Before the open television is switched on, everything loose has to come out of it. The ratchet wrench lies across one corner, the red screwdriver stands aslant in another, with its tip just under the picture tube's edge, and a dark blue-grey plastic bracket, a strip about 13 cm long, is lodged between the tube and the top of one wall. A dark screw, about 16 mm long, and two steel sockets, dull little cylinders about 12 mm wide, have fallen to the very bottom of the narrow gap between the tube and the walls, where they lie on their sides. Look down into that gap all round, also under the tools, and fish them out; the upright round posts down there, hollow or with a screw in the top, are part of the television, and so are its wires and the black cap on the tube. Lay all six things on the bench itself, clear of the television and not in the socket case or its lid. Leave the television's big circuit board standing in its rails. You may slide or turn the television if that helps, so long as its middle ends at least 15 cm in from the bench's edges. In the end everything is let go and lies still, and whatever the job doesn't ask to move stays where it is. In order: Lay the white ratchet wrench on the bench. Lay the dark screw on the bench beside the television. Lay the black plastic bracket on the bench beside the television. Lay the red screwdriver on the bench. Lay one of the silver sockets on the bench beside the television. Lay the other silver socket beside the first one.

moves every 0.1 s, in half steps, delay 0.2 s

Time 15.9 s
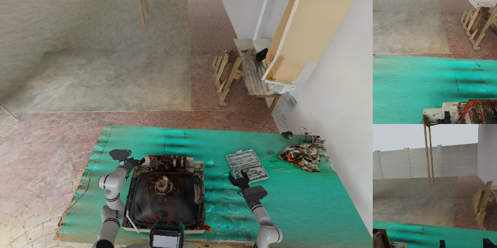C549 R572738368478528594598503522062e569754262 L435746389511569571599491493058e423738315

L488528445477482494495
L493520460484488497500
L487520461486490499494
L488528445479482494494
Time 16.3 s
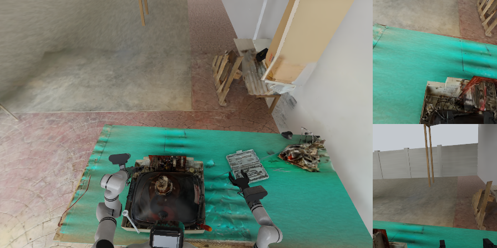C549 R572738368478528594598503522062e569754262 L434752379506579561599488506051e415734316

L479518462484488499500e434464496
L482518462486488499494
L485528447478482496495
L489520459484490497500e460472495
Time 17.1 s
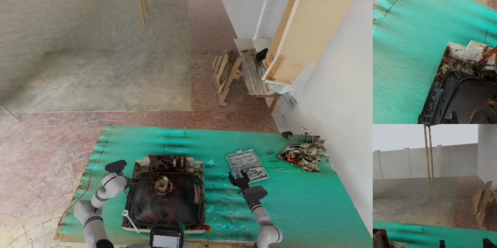C549 R572738368478528594598503522062e569754262 L431763359502593538594485532037e398724314

L488530445477482494495e474488487
L491522460484488497500
L489522459484488497500
L492530444479484494500e477498482
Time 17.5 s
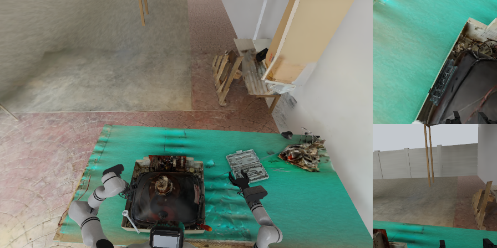C549 R572738368478528594598503522062e569754262 L429767350502597526590487542032e394723312

L494524456483488495500e473488483
L489520459482486497500
L489526447479482494500
L494522456483488495500
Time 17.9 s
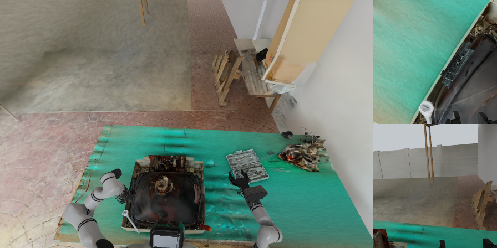C549 R572738368478528594598503522062e569754262 L428772342503599515585490552032e390722310

L495520462485490495500e473486481
L497520463484488497500e467478480
L489516470488488498500
L494512475491492496500
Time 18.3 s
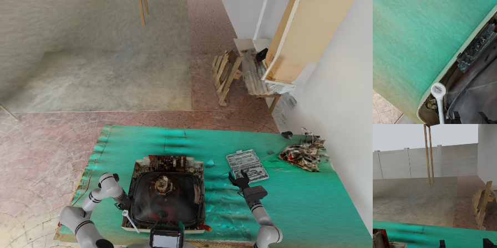C549 R572738368478528594598503522062e569754262 L426777331506600501579495561032e387722306

L497508483492494499500e480480488
L499506486494494499500e477470490
L494504491496494499500
L494506487496496499500
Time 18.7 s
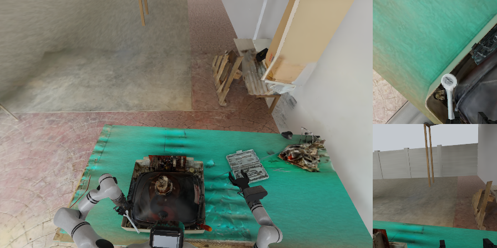C549 R572738368478528594598503522062e569754262 L426779327507600495576497565032e383720303

L498506487494496499500e484478489
L498506487494496497500e481472491
L496504491496494499500
L496504491
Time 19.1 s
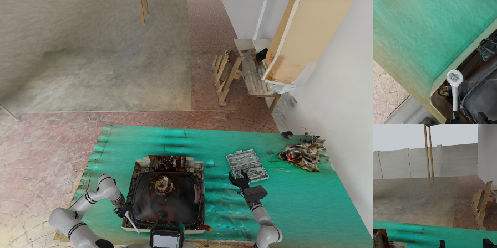C549 R572738368478528594598503522062e569754262 L426781325509599492574499567032e381717302

L499502496
Le494492497
Le494490497
hold
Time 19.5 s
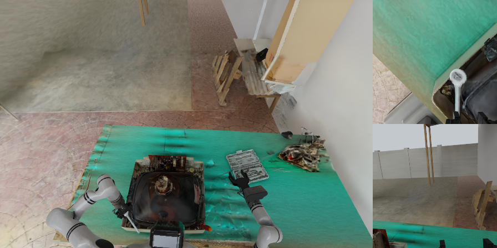C549 R572738368478528594598503522062e569754262 L425781324509599490573500568032e380716301

hold
hold
L491528504
L484550509
L486546508
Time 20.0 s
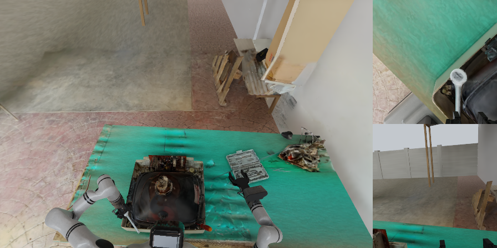C549 R572738368478528594598503522062e569754262 L424783324508599491573500568032e379716300

L493540505500500498495
L496538501500500498495
L496534499
L498524502
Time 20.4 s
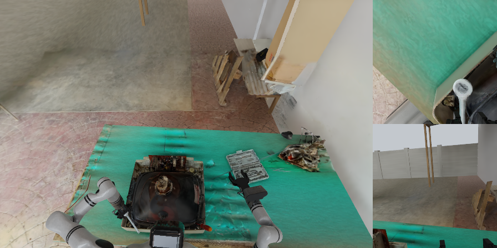C549 R572738368478528594598503522062e569754262 L422792325509599491573500568028e379720297

L500520500
L500518498
L500516498
L500516500
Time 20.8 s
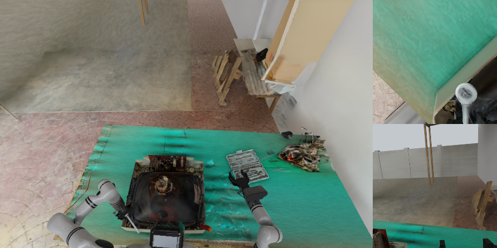C549 R572738368478528594598503522062e569754262 L422796325509599491573500568028e379722296

L502516498
L502516498
L500512498
L500506500500500500472
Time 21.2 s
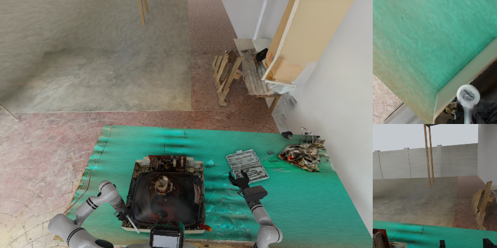C549 R572738368478528594598503522062e569754262 L422799325509599491573500568028e379723295

L500504500500500500472
L500502500500500500485
L500502500500500500491
L500502500500500500491
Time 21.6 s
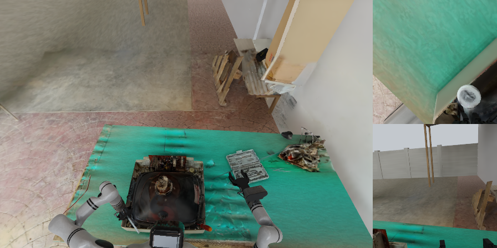C549 R572738368478528594598503522062e569754262 L422800325509599491573500568010e380723295

L500502500500500500491
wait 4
L500482500
L500462500
L498440502
L496430501
L467456504502508502491
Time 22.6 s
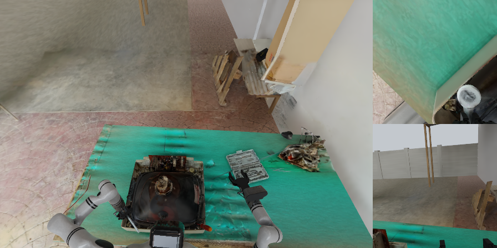C549 R572738368478528594598503522062e569754262 L422795325510599491573499569010e379721295

L436486507504516503491
L449498503502508502491
L453510504502506502491
L444522508502512500491
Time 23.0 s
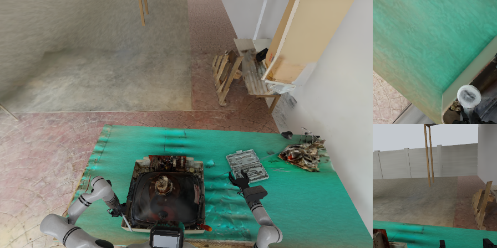C549 R572738368478528594598503522062e569754262 L414788326508599491578499563010e376716293

L430528508502510502491
L452518506502506502491
L454520506504508503491
L445530510504514503491
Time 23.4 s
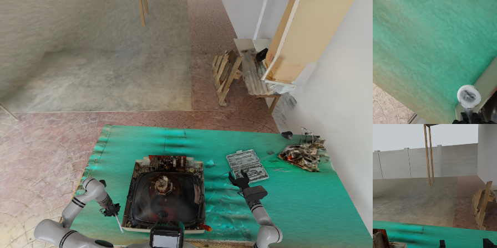C549 R572738368478528594598503522062e569754262 L404792327507599492583499556010e373715289

L433534510503512505491e498514479
L456522508502506500491e501512486
L460526505502506500491
L451532511504512501491
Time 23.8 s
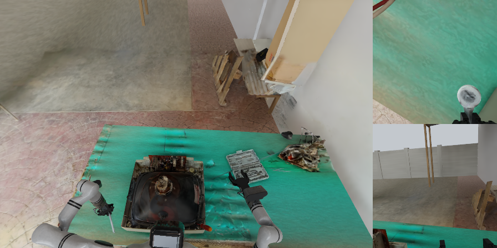C549 R572738368478528594598503522062e569754262 L392798329504600494588499548010e372717285

L439536511504514503491
L460524509502508502491
L460522509502508502491
L449530513504514501491
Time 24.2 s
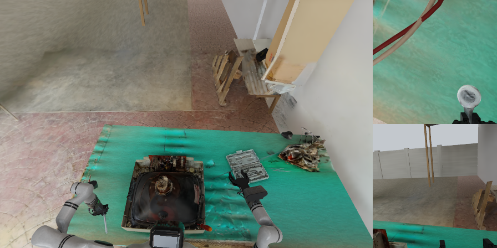C549 R572738368478528594598503522062e569754262 L382804331503600495592500540010e372718284

L439534513504512501491
L460522507502508500491
L463524512504508503491
L457532514504512501491
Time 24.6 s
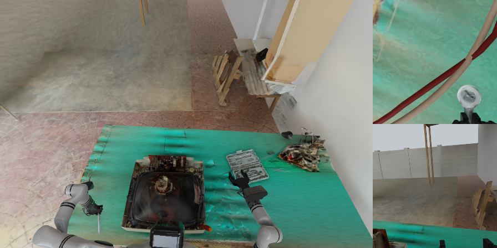C549 R572738368478528594598503522062e569754262 L373810333502600497595499532010e373719284

L455532510502510500491
L474522511502506500491
L490522508
L495526505
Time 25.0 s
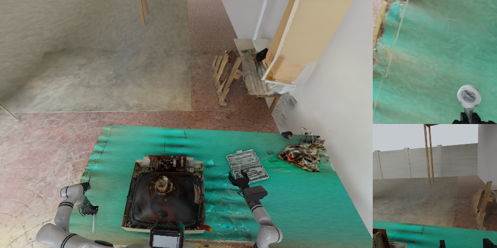C549 R572738368478528594598503522062e569754262 L363816335501600499597500524010e375721286

L498526502
L499520504
L500514502
L500512502
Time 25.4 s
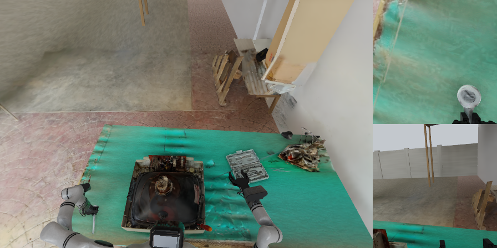C549 R572738368478528594598503522062e569754262 L363821335501600499597500524010e376723288

L500514502
L502514502
L502514502
L500508502
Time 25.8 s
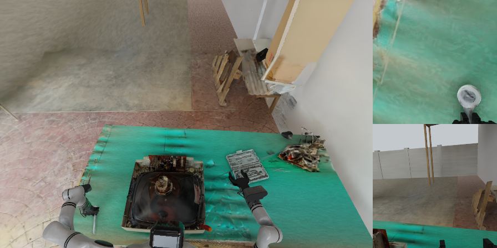C549 R572738368478528594598503522062e569754262 L362824335501600499597500524010e377725289

L500502502502500500517
L500498502502502500517
L498498500500500500514
hold
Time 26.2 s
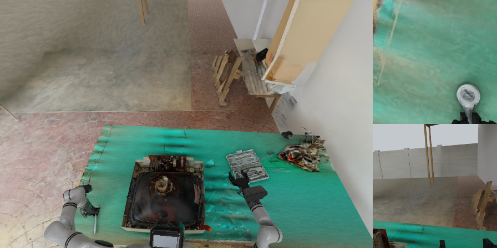C549 R572738368478528594598503522062e569754262 L363825336501600499597499523023e378725289

hold
hold
hold
hold
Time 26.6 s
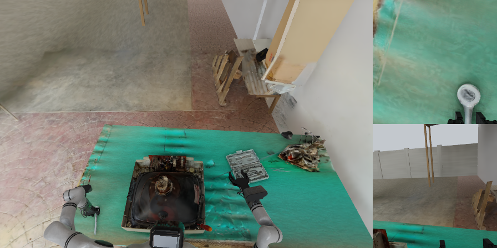C549 R572738368478528594598503522062e569754262 L362825336501600499597500524026e377724288

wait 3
L502470498
L505440497
L516442479498498502500
L532458459494496501500
L537468454492496499500
L539474454494494499500
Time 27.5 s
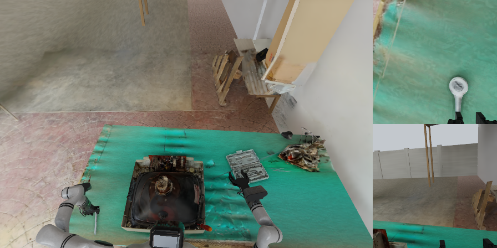C549 R572738368478528594598503522062e569754262 L368814332501600498597499525026e373720283

L545480451494494499500
L546482449492496499500
L545480453494496499500
L547478456494494499500e498506475
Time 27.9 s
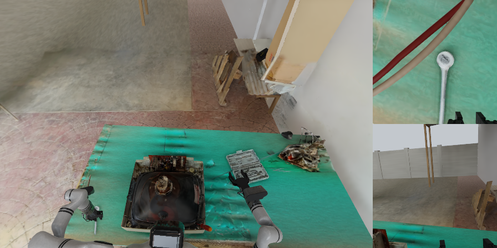C549 R572738368478528594598503522062e569754262 L377809323503600493596500529026e371719277

L547480454492494499500e500510478
L551482454492496497500
L553480457494496497500
L550478458494494499500
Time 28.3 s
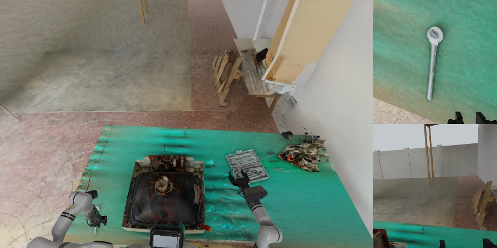C549 R572738368478528594598503522062e569754262 L388804314504599489594500533026e371719273

L550478460494494499495
L554478461494496499495
L553478463492496497500
L559480468492496497500
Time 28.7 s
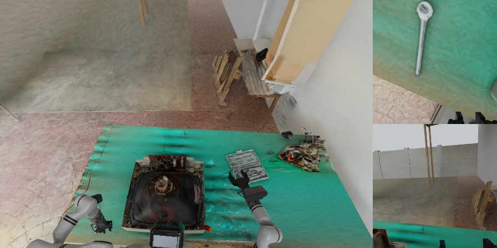C549 R572738368478528594598503522062e569754262 L399800306505599485593501537022e371719272

L564480473494494497500
L565482475494496497500
L565484477494498497500
L570486482494498497500
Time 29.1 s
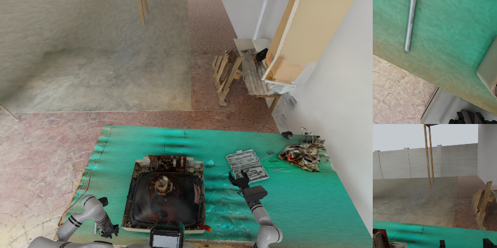C549 R572738368478528594598503522062e569754262 L411795300508598481591501542022e372721277

L570486486494498497500
L569488490494498497500
L563490491494498497500
L554492494
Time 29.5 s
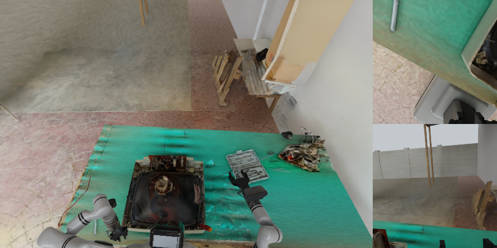C549 R572738368478528594598503522062e569754262 L424792296509597477589502545022e376724285

L544494494498500498500e515492539
L527496497e505484527
L520494502498498500500
L521496498
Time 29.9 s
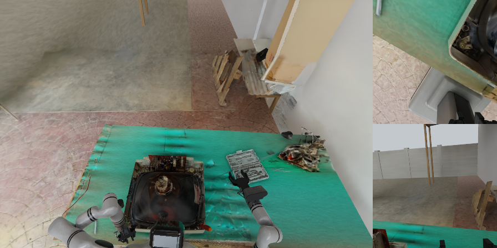C549 R572738368478528594598503522062e569754262 L433791295511596475589502546022e380726293

L521498496
L517498495
L517498497498500500500
L517498497e505492515
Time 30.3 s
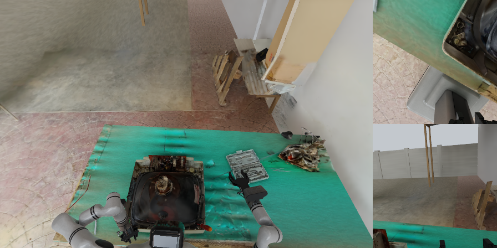C549 R572738368478528594598503522062e569754262 L436790295511596474588502547022e382725297

L517498497498498500500e503490515
L512498500
L508498499
L504500499
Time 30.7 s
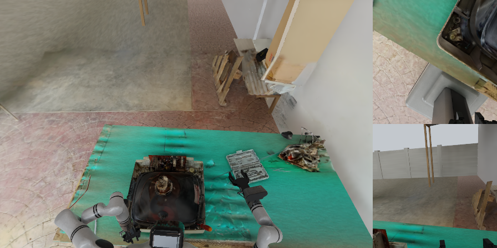C549 R572738368478528594598503522062e569754262 L439790294511596473588503547022e383724300

hold
hold
L497502516504510499500
L490502533510520500500
L483502548516524503500
